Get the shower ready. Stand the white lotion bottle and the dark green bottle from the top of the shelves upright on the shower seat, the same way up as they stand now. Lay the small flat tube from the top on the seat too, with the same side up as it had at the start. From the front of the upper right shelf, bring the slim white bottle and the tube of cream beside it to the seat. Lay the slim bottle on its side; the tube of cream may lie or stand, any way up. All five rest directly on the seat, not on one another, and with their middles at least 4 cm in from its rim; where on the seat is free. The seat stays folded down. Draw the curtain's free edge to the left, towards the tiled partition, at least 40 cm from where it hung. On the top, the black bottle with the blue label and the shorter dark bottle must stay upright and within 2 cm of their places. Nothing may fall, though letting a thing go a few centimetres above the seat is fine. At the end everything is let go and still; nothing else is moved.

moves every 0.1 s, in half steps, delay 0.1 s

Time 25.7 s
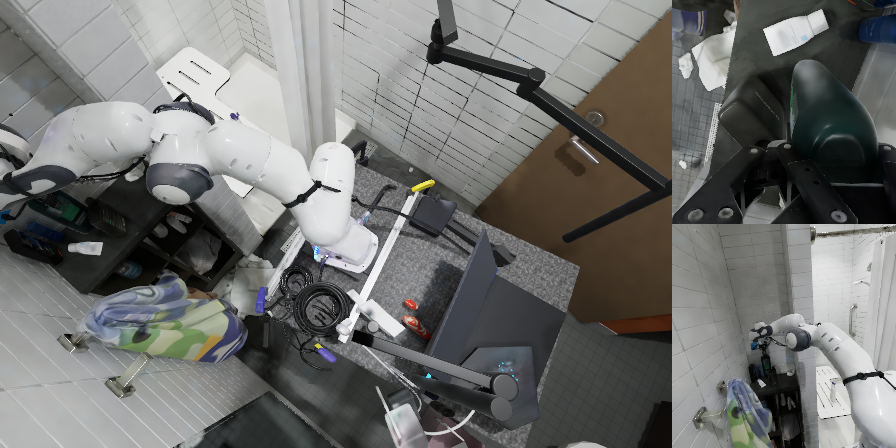C571 R307739344500600500408500539045e427665341

R488482489
R482474495
R482468500500500506490
R484468506501500507490
R490474506
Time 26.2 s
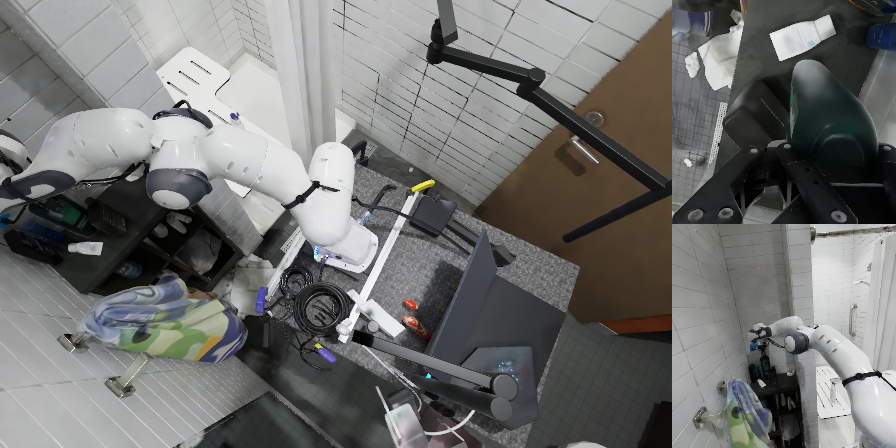C571 R307739342502600500408502538045e426668340

R495486504
R501496504
R504502502
R504502502
R504502502
R504502502
R504502502
R506502500
R504502502
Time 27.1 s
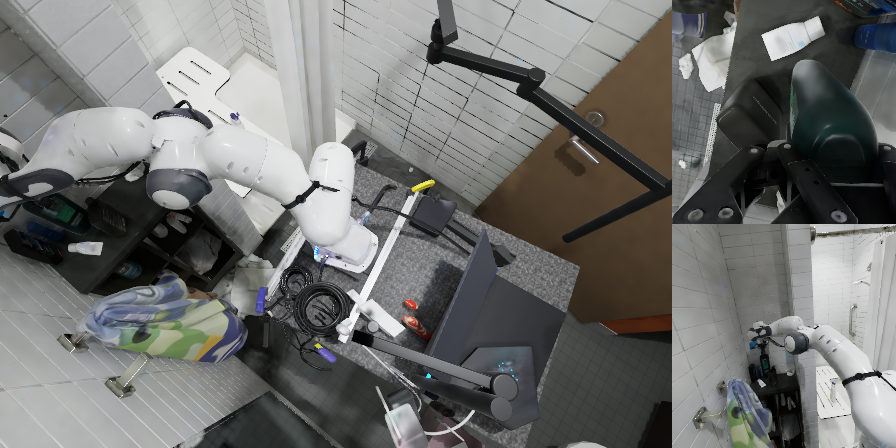C571 R306737342500600500408500539045e426668340

R503500500
hold
R500496503
R500496503
hold
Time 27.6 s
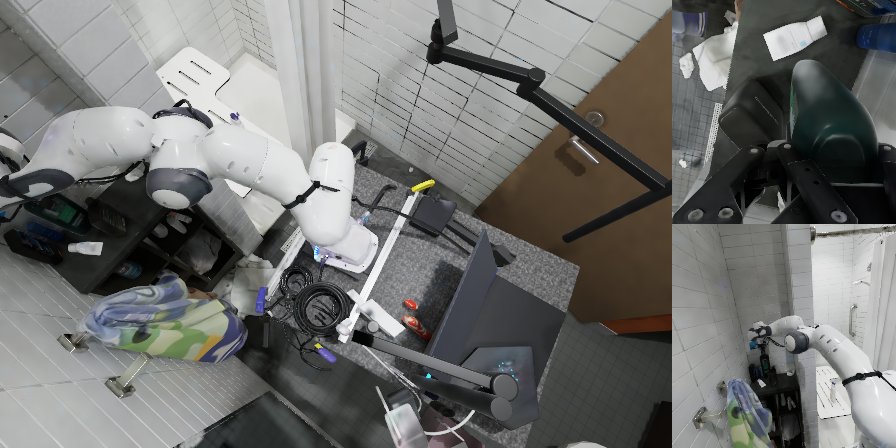C571 R306737342500600500408500538045e426668340

hold
hold
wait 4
R498492489498490501490
R497486479500480503490
R499468456498458507490
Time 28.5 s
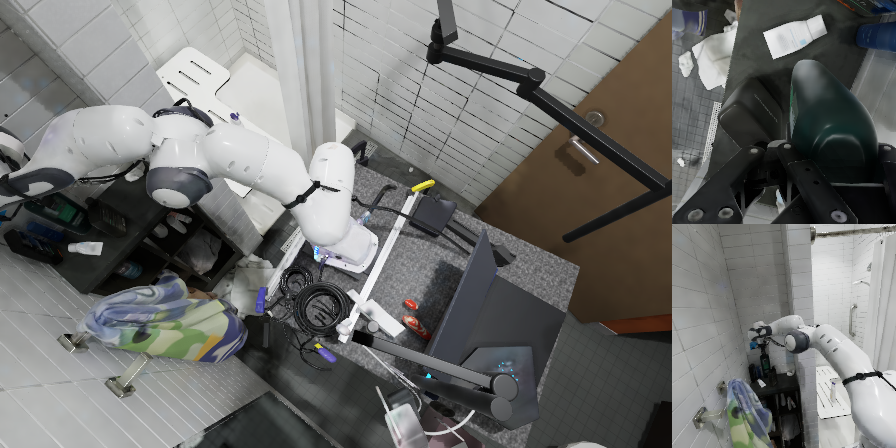C571 R306737343500600500407500536044e427666340

R502452432499440511490
R511440416499426511490
R523434408501420513490
R539442408502420509490
R548452412502424506490
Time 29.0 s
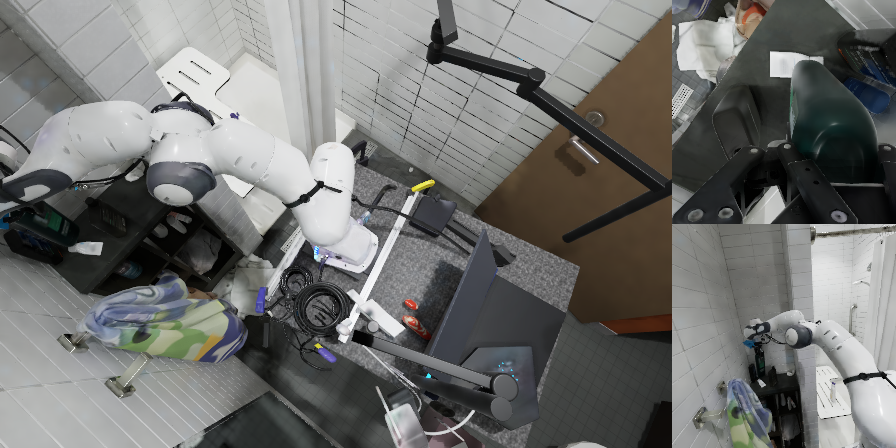C571 R305728330492600498400492496044e431659338

R582478418503428500490
R607500422503432495490
R635530445505450490490
R657550466505468488490
R668568504506492489490
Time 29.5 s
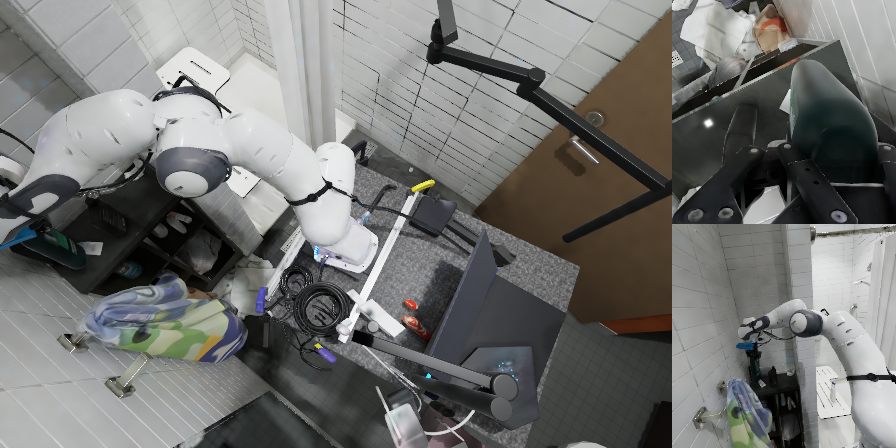C571 R319726314495600496411494455044e441645337

R674580531505508490490
R673588558503524492490
R673590570500536494490
R666590578497542497490
R659588581496544501490
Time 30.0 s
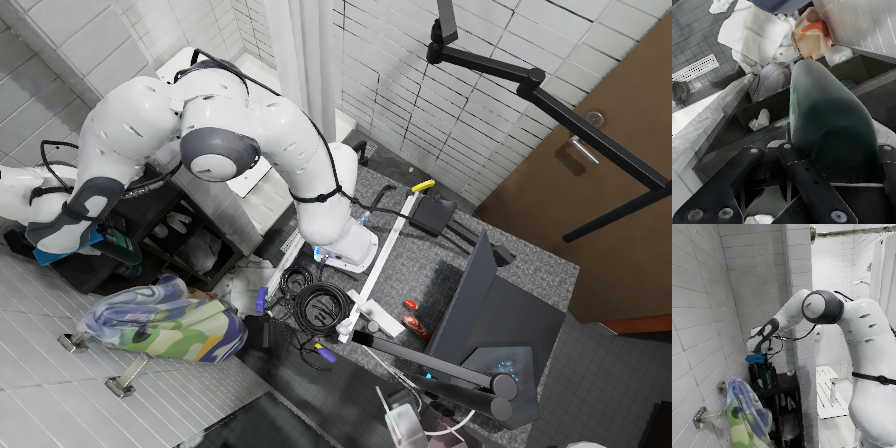C571 R348744322501600501409502458044e456632338

R653584587496540501490
R646580590497536503490
R638576594497530503490
R633574597498526504490
R626572602495516504490
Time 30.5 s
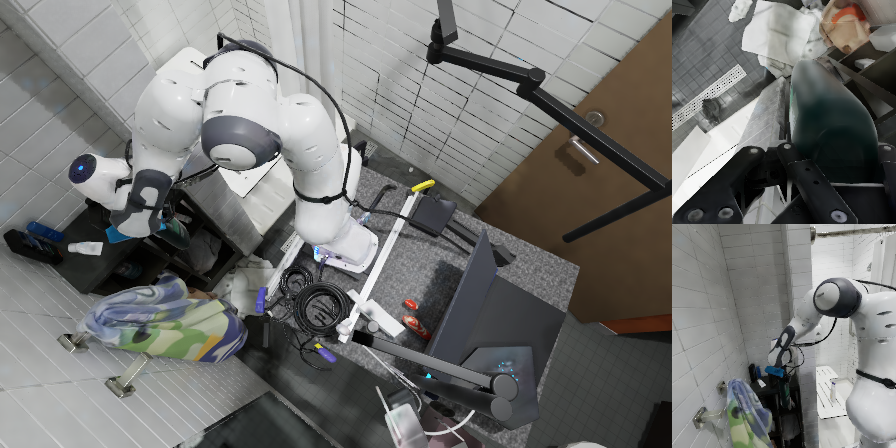C571 R376764340502600501403502475044e467626341

R620570607495508504490
R614568615495500504490
R610566622497494503490
R602566629498488504490
R595570635498482504490
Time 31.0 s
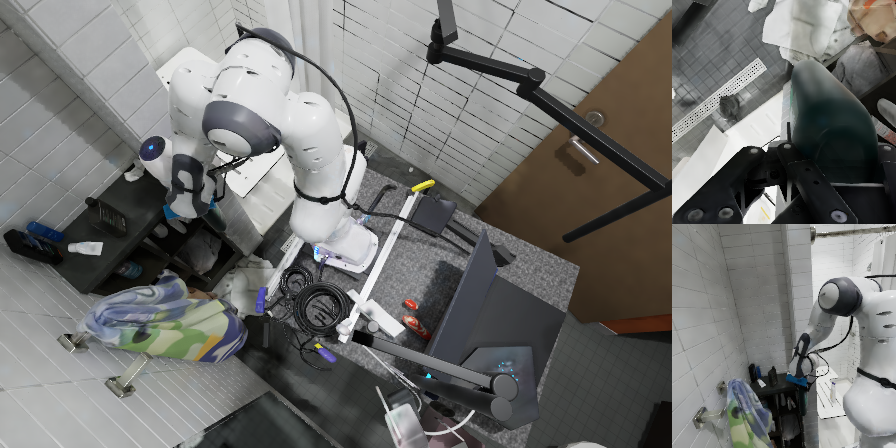C571 R400779361502600500403502475044e471626347

R585574643498476504490
R579580651500472503490
R564582662500470503490e462554605
R553584669501468502490e463564615
R528586678500466500490
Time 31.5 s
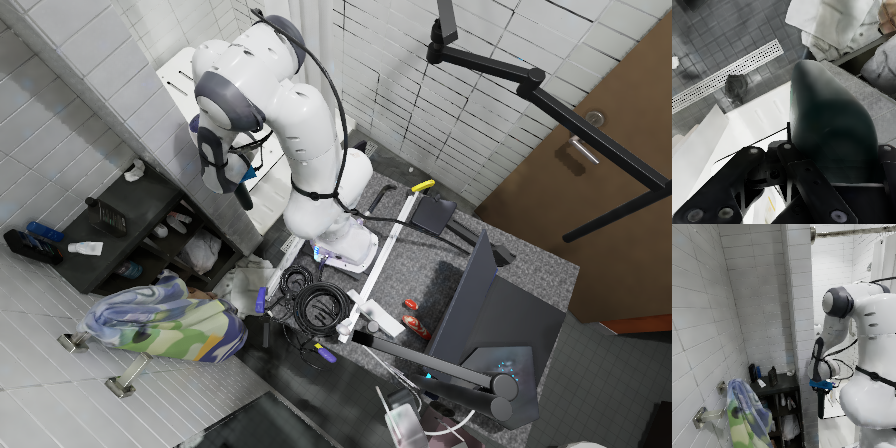C571 R420792388500600500409500458045e469630360

R506586686500466500490
R479588694500466500490
R462592696500466500490
R438594690497470500490
R420596682496472501490
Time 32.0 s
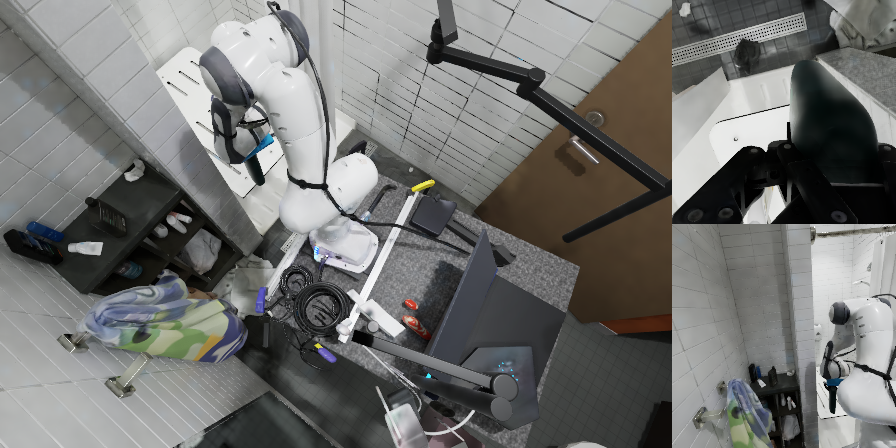C571 R424804420499600501421500438045e466643380

R395594666494476502490
R382594654494480502490
R372592633493484501490
R366592617491488502490
R367594600491492502490
